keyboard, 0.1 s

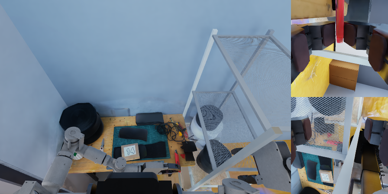R 465 778 221, -1 96 27, 2 27 -96, 101. L 253 1178 305, 95 29 8, 29 -96 4, 19. Camera 1195, 1 77 64, 100 -1 0

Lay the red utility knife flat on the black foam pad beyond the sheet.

L> r6
